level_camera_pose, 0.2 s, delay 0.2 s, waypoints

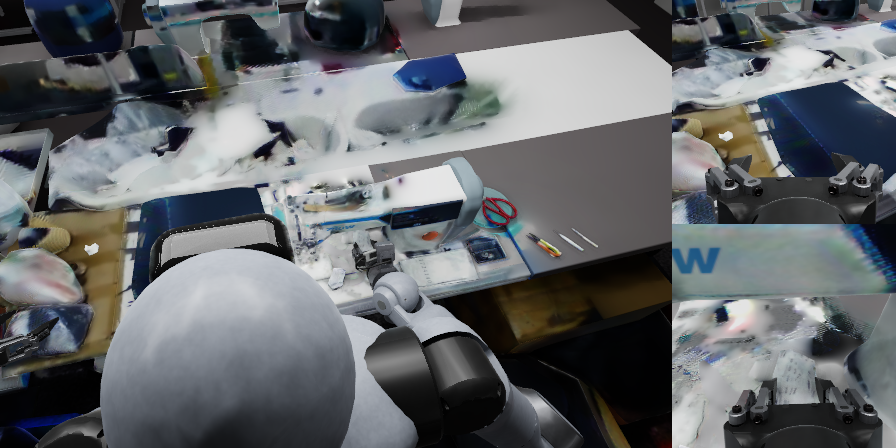R 79 935 565, -16 58 80, 98 0 19, 44. L -567 691 257, 14 57 81, 99 -2 -16, 90. Camera 951, 0 83 56, 100 0 0
R520734391484558580598500519044 L358673314514557581599498484090

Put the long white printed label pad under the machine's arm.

R519736392484558580598500520069
